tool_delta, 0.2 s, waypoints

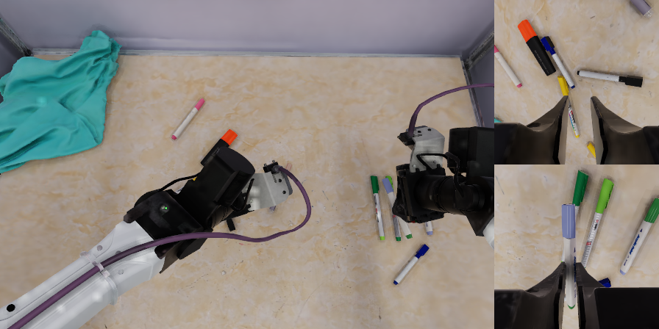R 291 660 167, -18 92 36, 97 10 23, 12. L -50 637 191, 29 82 50, 35 39 -85, 22. Camera 747, 0 93 36, 100 1 0

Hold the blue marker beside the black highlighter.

R503540512486506513488 L481492514494489481499
